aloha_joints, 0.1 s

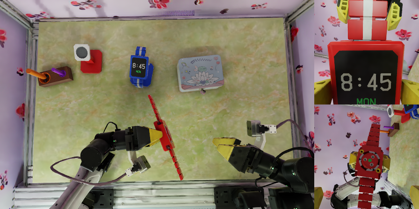R joints 3 50 45 -8 -61 71, 245 -141 326, 41 90 -13, 7 -17 -98, 93. L joints -27 89 37 72 55 68, 271 8 294, 11 -97 20, -7 -20 -98, 66. Camera 307 20 862, 9 0 -100, -2 -100 0
[-0.471, 1.550, 0.650, 1.259, 0.958, 1.190, 0.71, 0.050, 0.878, 0.777, -0.144, -1.073, 1.233, 1.00]

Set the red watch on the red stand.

[-0.446, 1.557, 0.575, 1.331, 0.821, 1.072, 0.56, 0.032, 0.919, 0.814, -0.210, -1.138, 1.176, 1.00]
